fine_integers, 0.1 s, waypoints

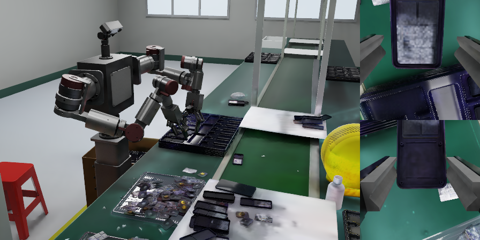R 355 2 113, 14 45 -88, 95 -31 0, 51. L 376 80 109, -7 -23 -97, -95 30 0, 70. Camera 937 -1617 820, -32 88 -34, 94 34 0
35465,184,11335,-22627,-16455,-5645,5131,37551,8025,10945,17380,-23671,2103,7026

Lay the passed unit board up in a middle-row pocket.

35578,354,11692,-22604,-16506,-5594,1040,37456,7976,10989,17520,-23636,2079,7159
